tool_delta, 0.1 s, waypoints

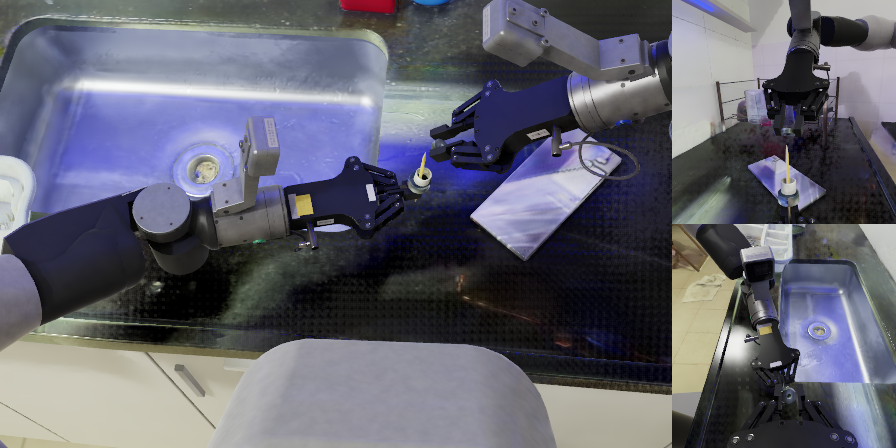R 57 688 428, -81 58 7, 10 2 99, 15. L 27 778 427, 98 8 18, 18 0 -98, 2. Camera 858, -6 89 45, 100 7 0

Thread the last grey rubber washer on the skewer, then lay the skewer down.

R501500504500500500485 L500500500500500500498
